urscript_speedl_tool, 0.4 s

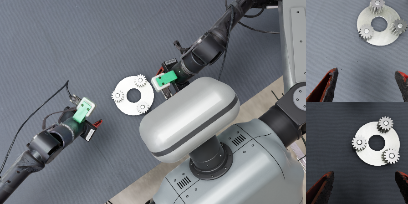R 39 1144 232, -49 83 -27, -47 1 88, 69. L -192 1150 145, 33 82 46, 81 0 -59, 70. Camera 1301, 0 99 16, 100 0 0

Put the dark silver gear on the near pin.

speedl(in_tool([0.000, 0.001, -0.001, 0.00, 0.00, 0.00]), a=5) # right
rq_move(76) # right
speedl(in_tool([0.000, 0.000, 0.000, 0.00, 0.00, 0.00]), a=5) # left
rq_move(74) # left
